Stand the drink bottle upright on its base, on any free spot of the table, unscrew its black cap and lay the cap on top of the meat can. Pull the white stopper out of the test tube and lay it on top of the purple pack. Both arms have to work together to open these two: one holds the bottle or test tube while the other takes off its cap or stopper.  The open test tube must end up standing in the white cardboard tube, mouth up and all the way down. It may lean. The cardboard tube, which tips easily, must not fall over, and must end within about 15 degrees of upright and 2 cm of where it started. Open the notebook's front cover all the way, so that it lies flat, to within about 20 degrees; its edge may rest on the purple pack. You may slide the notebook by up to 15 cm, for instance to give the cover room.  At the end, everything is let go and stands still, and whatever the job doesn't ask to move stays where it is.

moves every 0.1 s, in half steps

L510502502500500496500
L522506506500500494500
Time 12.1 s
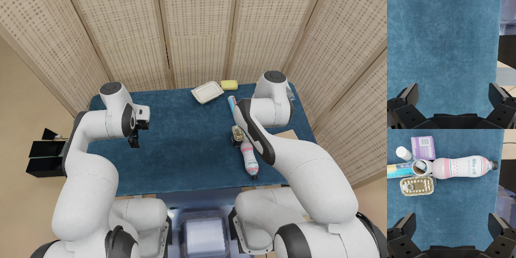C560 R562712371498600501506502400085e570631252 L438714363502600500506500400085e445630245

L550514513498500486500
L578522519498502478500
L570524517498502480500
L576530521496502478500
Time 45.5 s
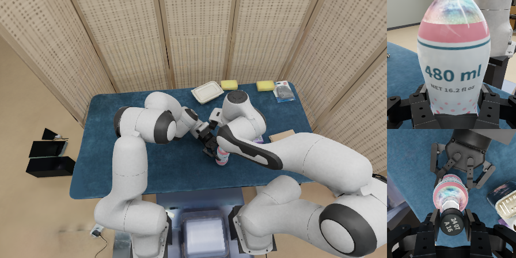C560 R536731365500600500543500590029e594629268 L537769364567526431428500430051e459657345

R500504500
R500504500
R500504500
R500504500
R500504500
R500504500
R500504500
R500504500
R500504500
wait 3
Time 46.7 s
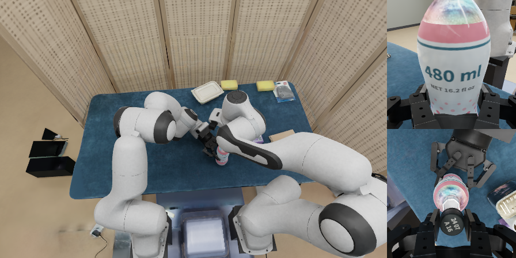C560 R536731365500600500543500590029e594629268 L537769364568526431429500430051e459657345

hold
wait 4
R506500510500496500490 L500500498500502500534
R514500518500492500490 L500500498500502500534
R531500543500482500490 L500500498500502500534
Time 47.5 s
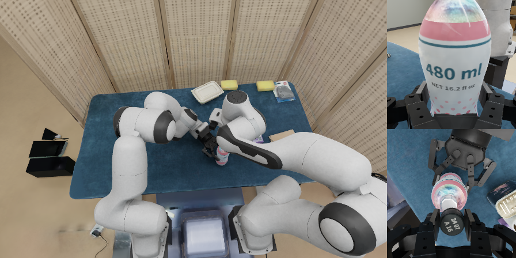C560 R537732366501600500542500591029e594629269 L537769364568526431429500430063e458657345

R545498567500474502490 L500500498500502500527
R537496565500478502490 L502498500500502500518
R541498575500474500490 L500496502500502500509
R544498581502470500490 L498496506
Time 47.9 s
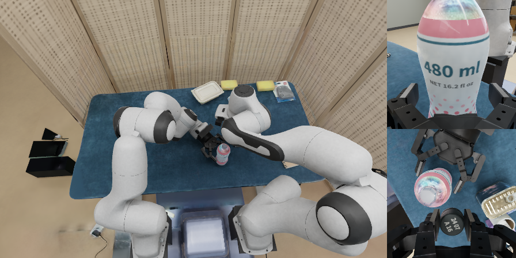C560 R544732373500600499532501595029e593628272 L537770364568526431429500430085e458657346

R548500587502466498490 L494494508
R552510591502464498490 L486490518
R552518593500462498490 L477486528
R544522587500464498490 L473484531
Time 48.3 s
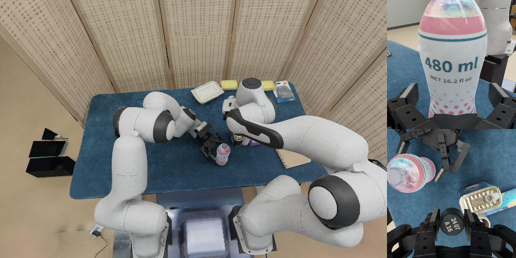C560 R552733383499600500517500599029e591626279 L535770365568527432429500429085e458657346

R540538583500462498490 L463474541
R539552579500462498490 L457468547
R531554569500466498490 L459466547
R525568558500470498490 L453460553
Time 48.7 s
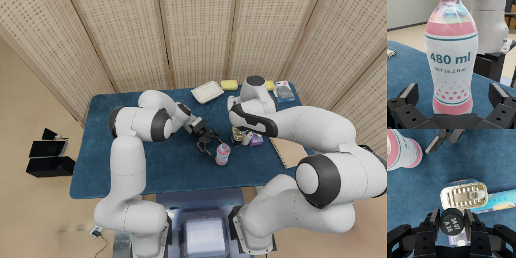C560 R558740392500600500500500600029e586624289 L529767372568526432429501429085e455656346

R515572550500474500490 L453458553
R509570542500478502490 L457458551
R503550534500486500490 L471468537
R501542528500490500490 L477472530
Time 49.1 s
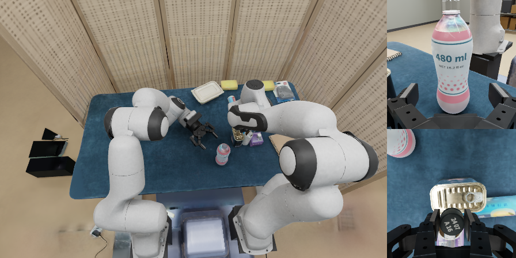C560 R560750395501600499491501600029e579623298 L522762378569526432429502429085e452656347

R498536524502492502490 L482474524
R496534522502492502490 L484476522496504502500
R498532518502494502490 L484476522
R498528516502494502490 L486478520
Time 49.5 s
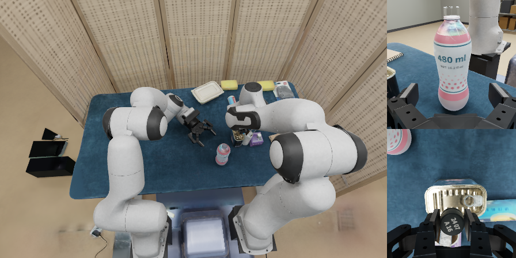C560 R560755396501600499488501599029e574623302 L520760381569526432429502429085e450656347

R498524514 L488482516
R498522512 L488482514496502502500
R496522512 L488482514496502502500
R496522510502496504490 L488482514496504502500
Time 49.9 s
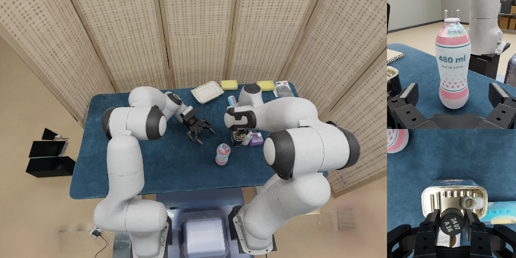C560 R561758397502600499487501599029e571624305 L518759383569526432429502429085e450656347

R496520510 L490482514496504504500
R496514508 L494486510496504504500
R498508508 L496488508496504504500
R496504508 L498490504496504502500
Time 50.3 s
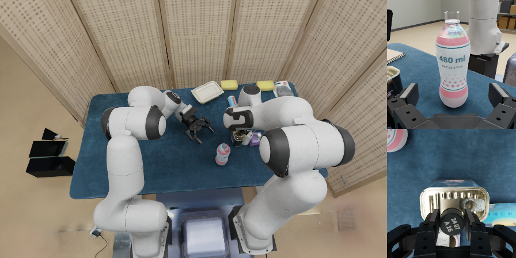C560 R561760397502600499486501599029e569624307 L517758384568527432429502429085e449656347

R496502508 L498490504
R496502508 L498492504
R498502506 L498492504
R498502504 L500494504
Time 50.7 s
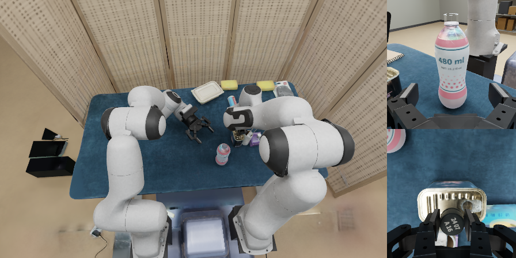C560 R560760398500600500486500599029e569624307 L517757384568526431428501430085e449656347

L500496504
hold
hold
L502506500
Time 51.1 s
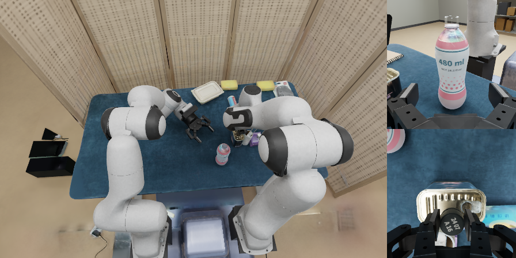C560 R560760398500600500485500599029e569624307 L517756384567526431428500431085e449656347

L502506500
L502504500
hold
hold
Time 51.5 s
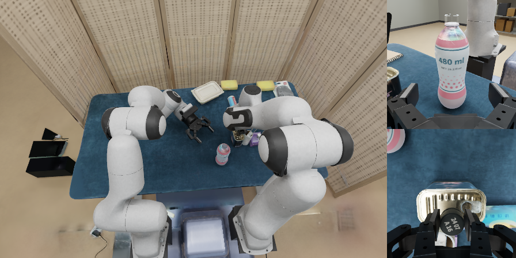C560 R560760398500600500486500599029e569624307 L517757384567526430428500430085e449657347

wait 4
R498502500
R498506500
R494510500
R492516498
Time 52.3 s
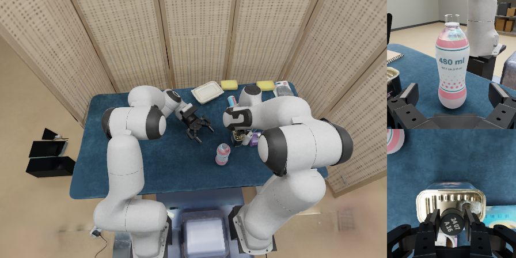C560 R560761398500600500486500599029e568624307 L517757385567526431428500431085e449657347

R492516498
R492516496
R492516496
R494512496
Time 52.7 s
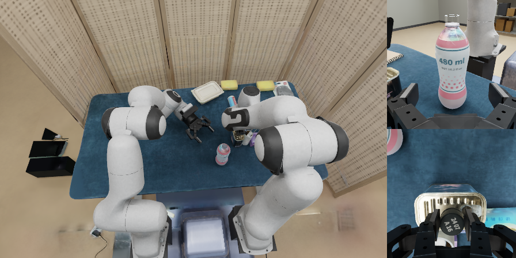C560 R559762398500600500486500599029e566624309 L517757384567526430428500431085e449657347

R494510496
R496508496500498500529
R494506496500498500529
R494504496500498500529
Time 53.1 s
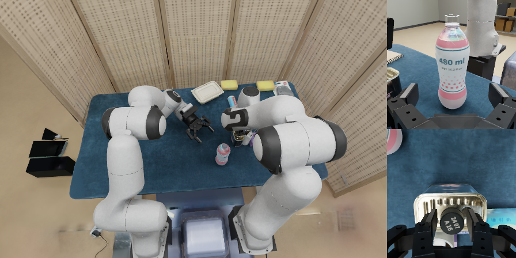C560 R559763398500600500486500599040e566625309 L517757384567526430428500431085e449657347

R494504496500498500522
R496504496500500500513
R498504496
hold
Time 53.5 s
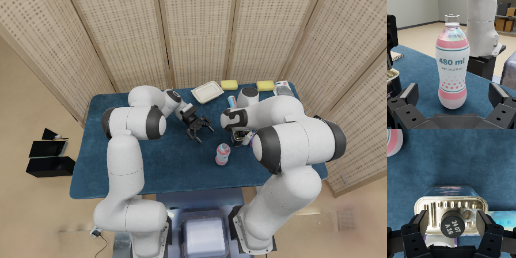C560 R558763398500600500485500599058e565625309 L517757384567526430428500431085e449657347

hold
hold
hold
hold
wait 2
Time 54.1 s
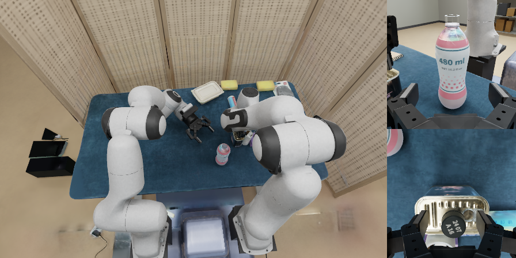C560 R558763397500600500485500599058e565625309 L517757384567526430428500431085e449657347

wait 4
R500494500
R500490500
R500480500500506500500
R500470500500512500500
R500452500500522500500
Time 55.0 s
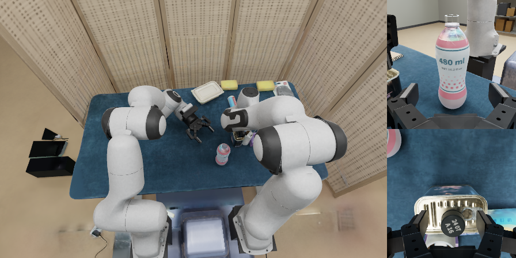C560 R558762398500600501489499599058e566624308 L517757384567526430428500431085e449657347

R500440496498530500500
R500424492496540500500
R502412488496548500500
R504404486496552500527
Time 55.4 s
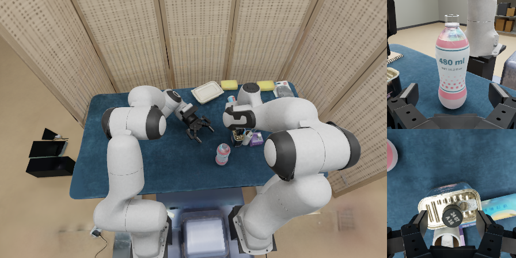C560 R558755398500600501510499600060e572623303 L517757384567526430428500431085e449657347

R508400482498554500527
R516406476498556500524
R523412472496556498516
R533426469496556498507
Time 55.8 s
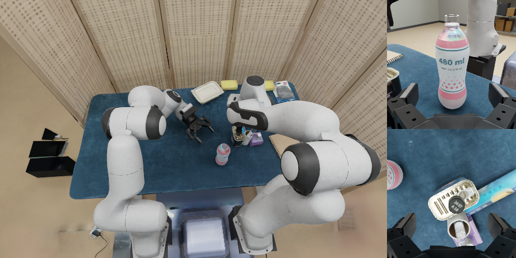C560 R558743396498600501537499593085e580623294 L517757384567526430428500431085e449657347

R541436467496556496500
R553450463496556496500
R561460459496556496500
R571474453496556496500
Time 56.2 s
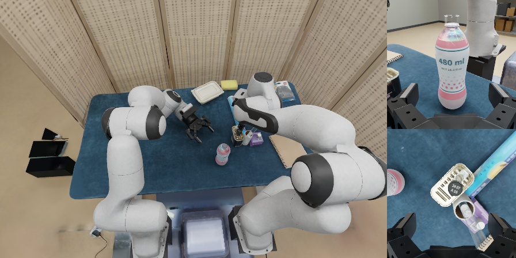C560 R564737394498600501562500578085e584624287 L517756384567526430428500431085e449657347

R575482449496556496500
R577488445496556496500
R575490445496556496500
R573494447498556496500
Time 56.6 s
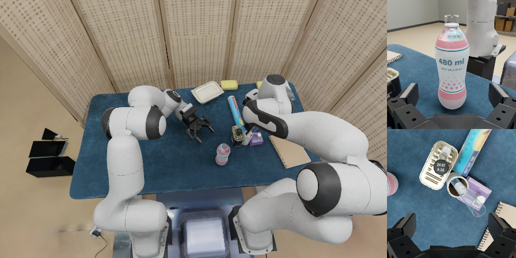C560 R575736389498600501582501557085e586624280 L517756384567526430428500431085e449657347

R573498449498556496500
R571504451498556496500
R569510455496556496500
R567516463498554496500
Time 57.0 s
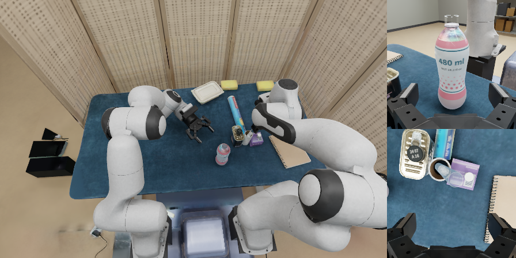C560 R585737384498600500595501531085e586625275 L517756384567526430428500431085e449657347

R565524469498554496500
R564532477498556496500
R564542485500556496500
R566552489498556496500
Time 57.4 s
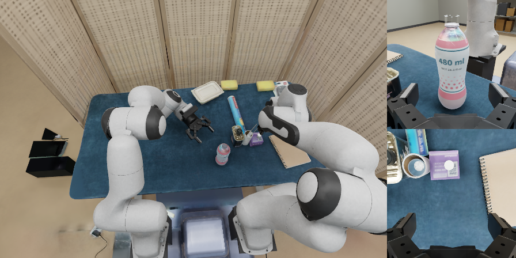C560 R594741381498600501600502503085e585625275 L517756384567526430428500431085e449657347

R568558493498556496500
R566560493498556496500
R562560495498556496500
R554562497496558498500
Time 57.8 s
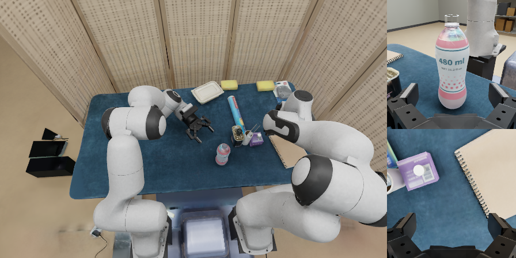C560 R603749380499600501597501475085e583624281 L517757384567526430428500431085e449657347

R546564497496558498500
R538568499496558498500
R534570499496558498500
R526574498496558498500
